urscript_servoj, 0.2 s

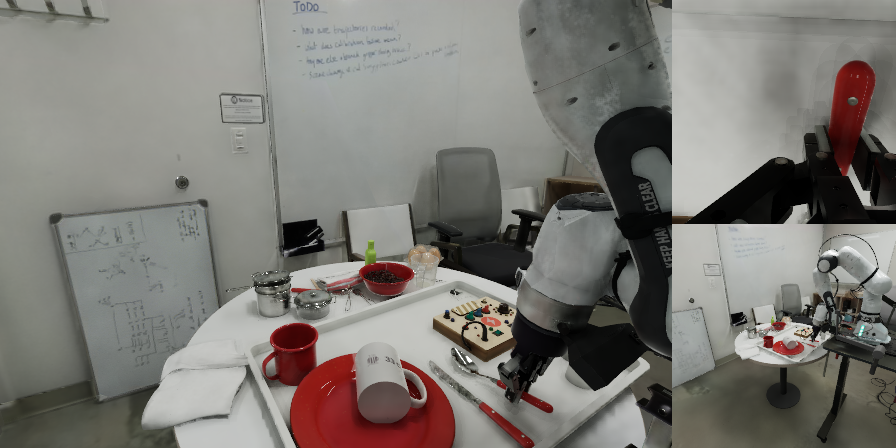R joints 24 53 -23 -148 -29 212 37, 382 15 29, 18 -2 -98, 0 100 -2, 15. Camera 127 485 445, 85 -46 -26, -48 -87 -3
servoj([0.4116, 0.9240, -0.3944, -2.5815, -0.4979, 3.6970, 0.6511])
rq_move(211)

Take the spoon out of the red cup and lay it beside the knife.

servoj([0.3864, 0.9476, -0.3794, -2.5841, -0.4983, 3.7380, 0.6474])
rq_move(254)
